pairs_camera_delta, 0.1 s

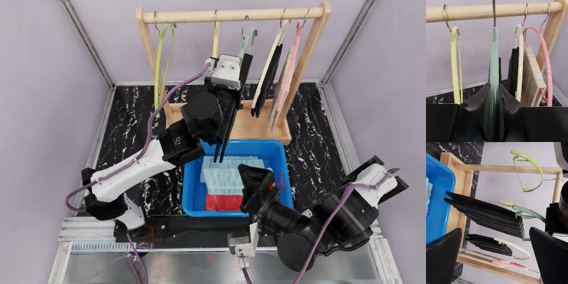R 71 96 544, -76 -32 56, -20 -72 -67, 87. L 54 -166 586, 29 -89 34, 95 24 -20, 11. Camera 957, -1 -50 -87

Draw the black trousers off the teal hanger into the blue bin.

R: position x=-8 y=-9 z=+5 rotation rx=-1.0 ry=+1.6 rz=+1.1 grip=-5 | L: position x=-14 y=+30 z=+10 rotation rx=-6.0 ry=-5.7 rz=+3.1 grip=-11
